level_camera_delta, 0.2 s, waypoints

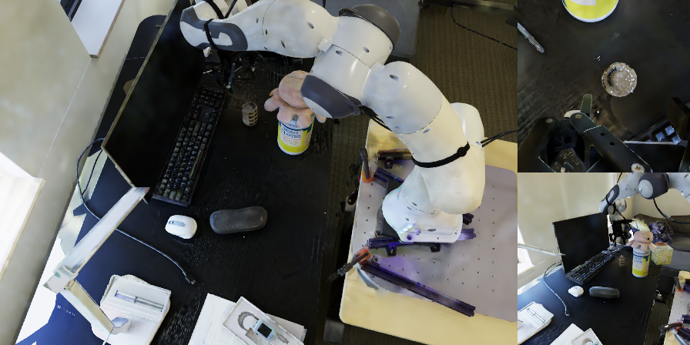R -65 996 788, 24 93 -28, -75 0 -67, 75. Camera 1161, -1 90 44, 100 1 0

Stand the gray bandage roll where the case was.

done
